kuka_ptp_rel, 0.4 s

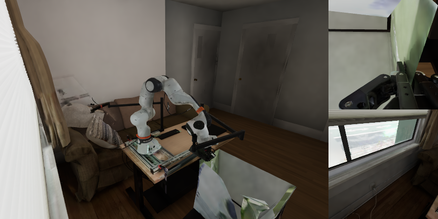R joints 111 14 -2 -129 42 144 -106, -234 519 424, -41 1 -91, -1 -100 -1, 6. Camera 614 1090 1161, -57 -75 -35, -79 61 0

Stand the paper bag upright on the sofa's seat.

PTP_REL {A1 -2.74, A2 -6.11, A3 -2.68, A4 -4.62, A5 -0.73, A6 -2.74, A7 -1.61}
GRIP(0.3)
